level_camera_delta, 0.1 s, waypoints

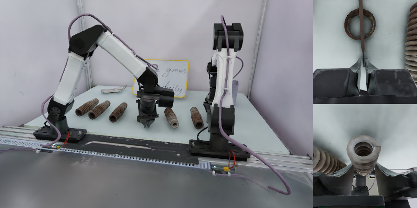R 272 379 804, -4 96 -26, 99 0 -14, 48. L -42 385 764, -9 75 66, 99 -1 14, 4. Camera 403, 0 36 93, 100 0 0

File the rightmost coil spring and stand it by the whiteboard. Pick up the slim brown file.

R500440500500499500455 L500450500498500503496
